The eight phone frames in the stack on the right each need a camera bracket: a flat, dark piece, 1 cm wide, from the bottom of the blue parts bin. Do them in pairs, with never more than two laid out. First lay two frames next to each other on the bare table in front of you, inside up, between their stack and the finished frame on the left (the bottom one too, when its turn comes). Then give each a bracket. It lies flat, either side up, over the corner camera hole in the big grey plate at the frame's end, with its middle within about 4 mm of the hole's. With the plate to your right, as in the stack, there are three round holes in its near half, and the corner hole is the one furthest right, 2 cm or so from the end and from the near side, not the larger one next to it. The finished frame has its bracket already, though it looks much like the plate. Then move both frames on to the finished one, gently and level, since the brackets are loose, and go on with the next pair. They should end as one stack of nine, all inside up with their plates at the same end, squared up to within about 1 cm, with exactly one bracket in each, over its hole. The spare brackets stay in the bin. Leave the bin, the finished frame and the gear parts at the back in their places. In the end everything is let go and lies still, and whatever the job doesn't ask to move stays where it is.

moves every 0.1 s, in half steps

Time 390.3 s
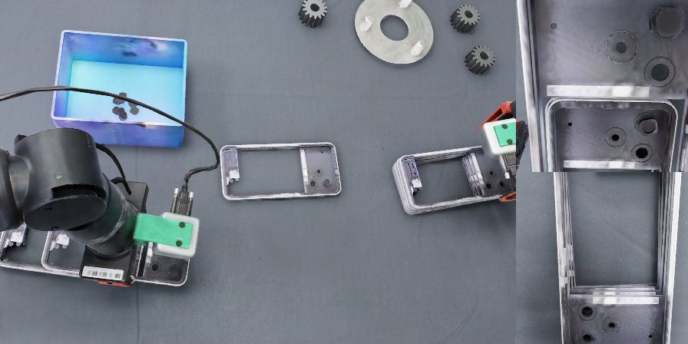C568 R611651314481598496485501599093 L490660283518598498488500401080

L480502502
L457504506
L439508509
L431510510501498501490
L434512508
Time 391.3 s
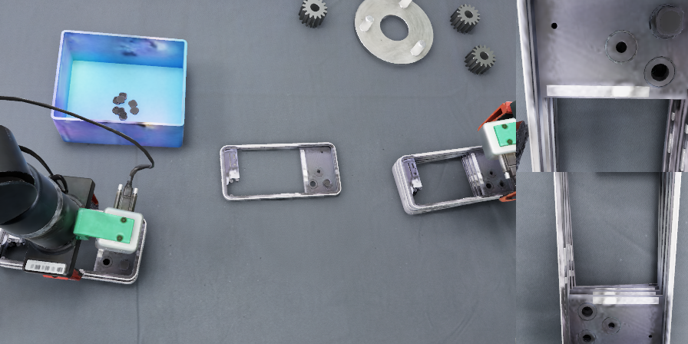C568 R611651314481598496485501599093 L475664285519598498488501401080

L500508497
L502504496499500501515
L503504497499500501515
L503504497499500501511
L504504499
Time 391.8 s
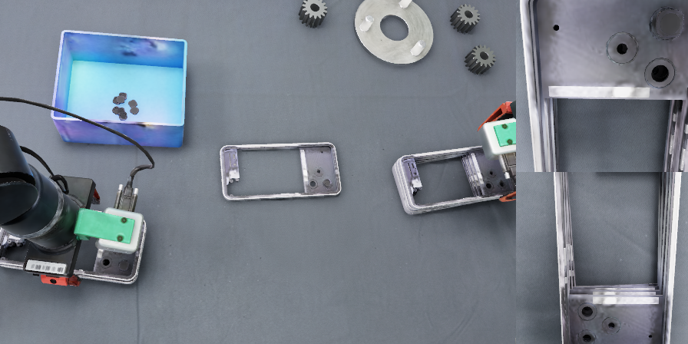C568 R611651314481598496485501599093 L475665285518598498488501401094

L503504497
L500504497
hold
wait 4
L500482500
L501464501
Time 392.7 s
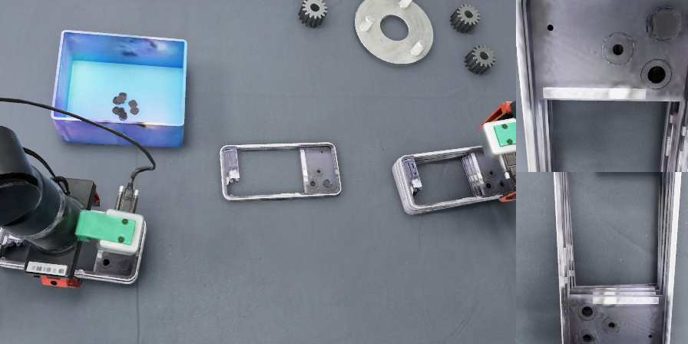C568 R611651314481598496485501599093 L476664284518598497488499401094

L527458516501498499500
L555462529503496497500
L598476544503496497500
L634486554503496497500
L651492561503498497500
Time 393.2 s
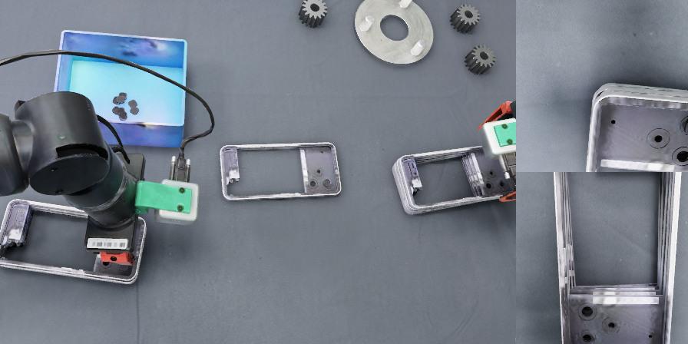C568 R611651314481598496485501599093 L493659292518598498497499400094

L651494563501496499500
L648494563501494499500
L648494563503494497500
L645494560503494497500
L644494559501494499500
